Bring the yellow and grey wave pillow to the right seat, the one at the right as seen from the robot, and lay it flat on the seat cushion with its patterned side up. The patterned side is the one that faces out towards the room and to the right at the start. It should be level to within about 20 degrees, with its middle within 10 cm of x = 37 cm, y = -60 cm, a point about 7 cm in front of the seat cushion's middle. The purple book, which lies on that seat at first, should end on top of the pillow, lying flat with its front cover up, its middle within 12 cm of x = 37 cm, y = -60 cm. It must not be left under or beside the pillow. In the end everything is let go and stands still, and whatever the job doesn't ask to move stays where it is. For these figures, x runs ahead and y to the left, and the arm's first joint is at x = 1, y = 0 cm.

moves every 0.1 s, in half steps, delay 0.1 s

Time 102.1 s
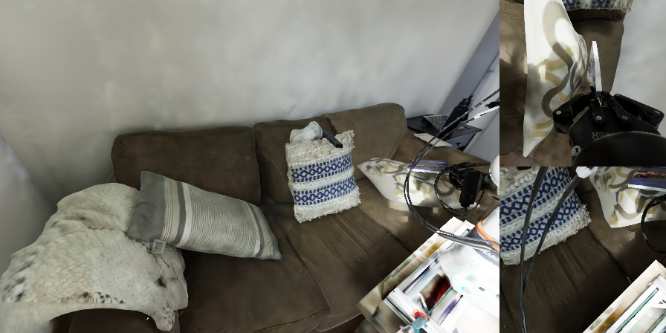C534 R735635447486532594488406531012e689505382

R475532527510484515490
R477526524508486514490
R478518519509488512490
R476514518509488512490
R475512516509488512490
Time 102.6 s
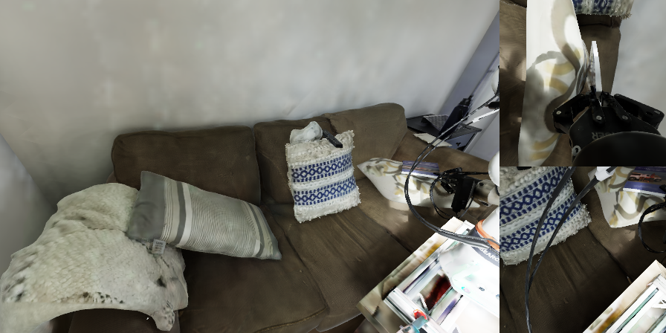C534 R735642451480527594490404525012e694516387

R477508512506490510490
R476508510506490510490
R475510511504490509490
R474512510506488510490
R474514510504488509490
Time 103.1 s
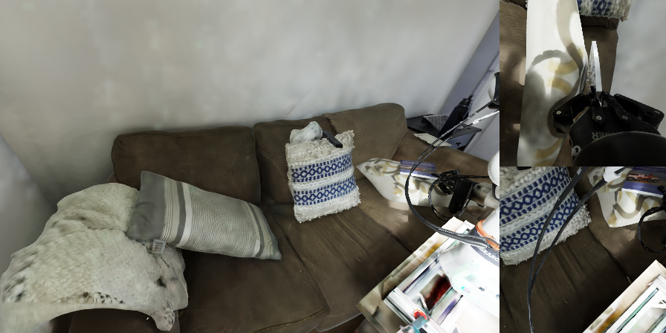C534 R734644452477523594491403522012e697521388

R475510507504490509490
R477506503502492508490
R478502502501494507490
R478498502501494507490
R477498501499494506490
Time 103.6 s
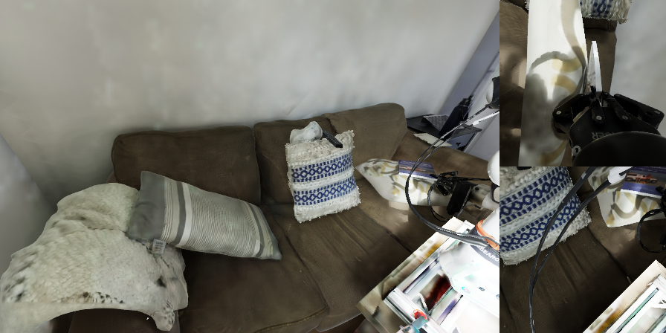C534 R734646453475521594492402520012e698523389

R479496500499494506490
R486496501500496504490
R493494501
R499494502
R502494501
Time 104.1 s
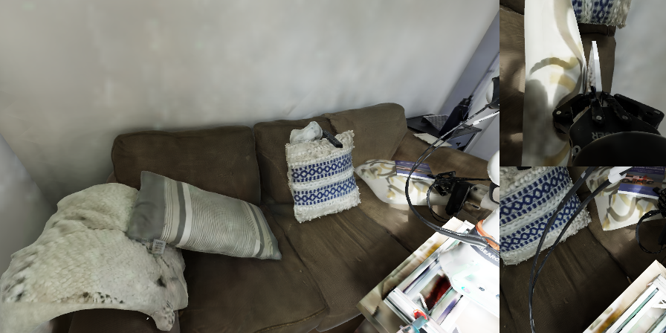C534 R731646453471521593493402520012e698523389

R502494501
R502494501
R502494501
R503496499
R503496499
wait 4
R504500505502502501490
R509504508
R515508511502504501490
R516512512
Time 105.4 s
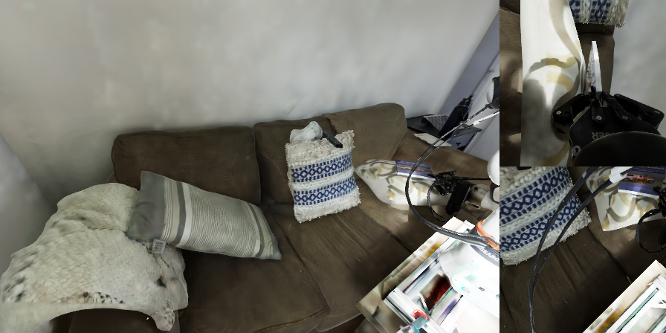C534 R732645454472520594494402519012e698524388

R515514511503504502490
R514520512503506502490
R515524513503506502490
R513524514503506502490
R511522513
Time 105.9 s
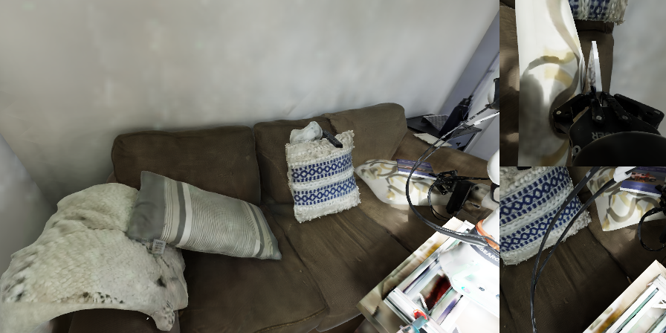C534 R734645455472519594495402518012e699524388

R508518509
R507516508
R505514507
R505514507
R503514506
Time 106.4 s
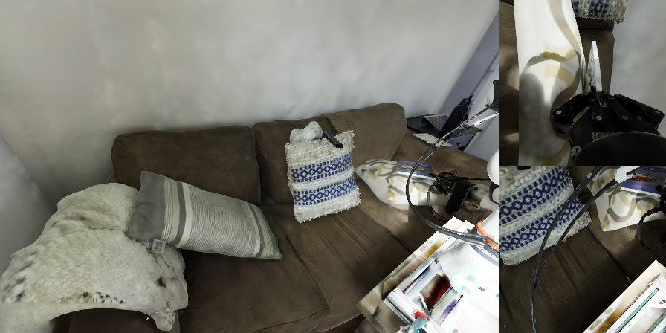C534 R735646455473519594495402518012e700526388

R503510504
R502506501
hold
hold
hold
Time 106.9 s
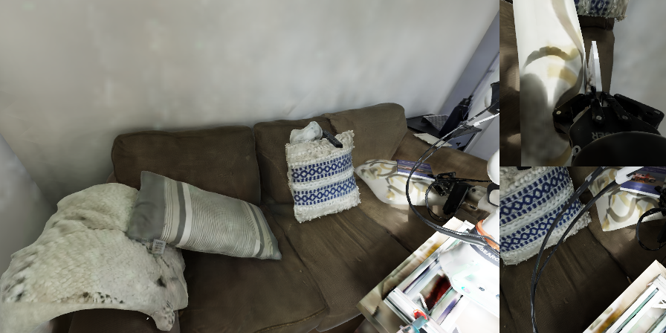C534 R735648456474518595496402517012e700528389

R501496498498500499523
R500494500498500499523
R500494500498500499523
R498494499498500499515
R497496496498500499506
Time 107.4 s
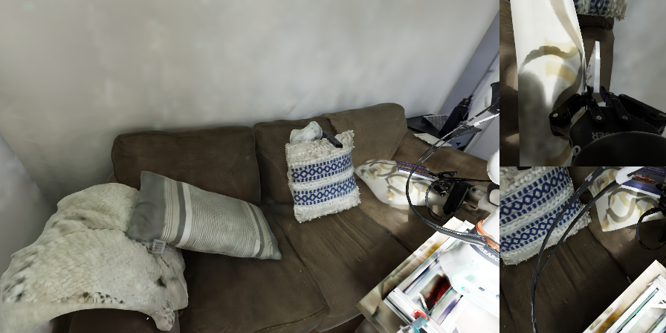C534 R735647456474517595496401517032e700528389

R498498495
R502498485
R504498472
R508500461
R509500452
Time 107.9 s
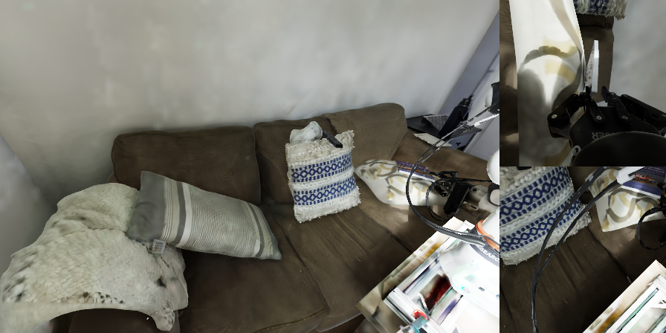C534 R736647456475517595496401516035e701528389

R503502449
R498504451
R492506457497496498500
R487506465497494498500
R485508469497494498500
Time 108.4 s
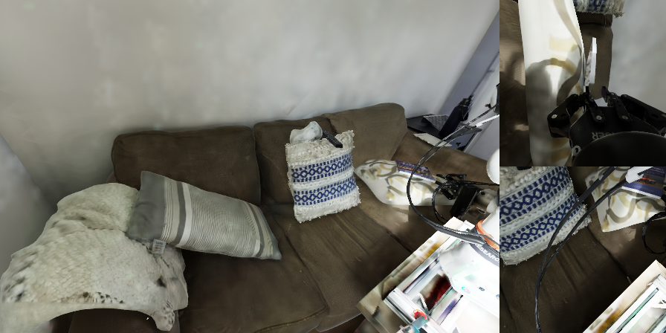C534 R740647450477516596497401516035e703528387

R485508469497494496500
R486508467497494496500
R487510465497494496500
R485510469495494497500
R485510473495494497500
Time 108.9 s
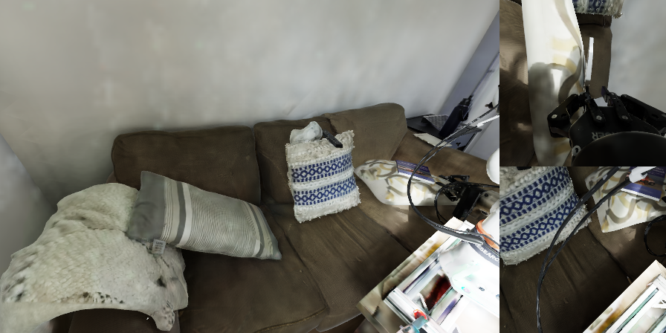C534 R741646447477516596497401516035e704527386

R482510479495492497500
R482510483497492498500
R482510483497494498500
R484510484497494498500
R486508485497496496500
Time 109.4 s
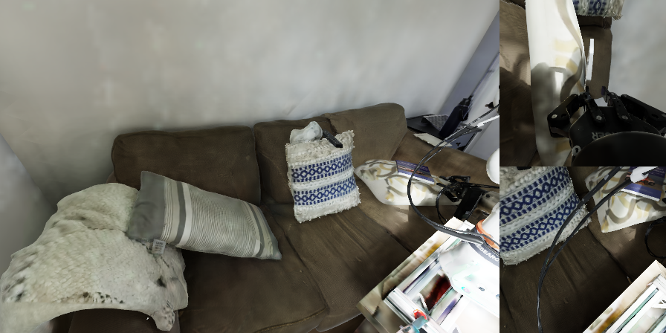C534 R740647446475517595497401517035e704527386

R490506490
R494504494
hold
hold
hold
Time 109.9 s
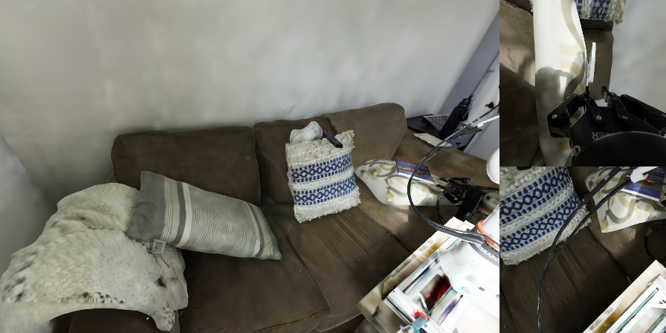C534 R739648444475518595495402517035e704527386

hold
R502488492496502500500
R505476482492504498500
R503458474486510497500
R498440471480514495500
R491428472472520496540
R482418474469524494540
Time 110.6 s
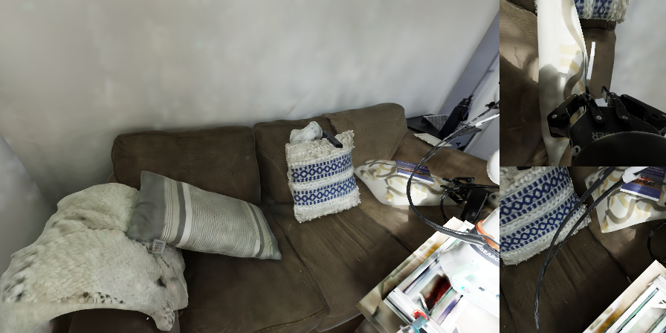C534 R740645440478524595493403522035e700521386

R477412476466528495540
R476410473466532495540
R476410470468534496534
R475410467470536497526
R480430475479528500517
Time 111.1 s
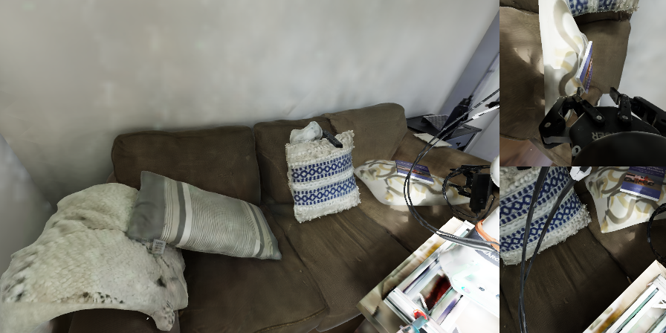C534 R737632436493546589490411545079e685499378

R487448483489520503509
R496470486495516504500
R504486489498512503500
R508494491496512503500
R509496496496510503500
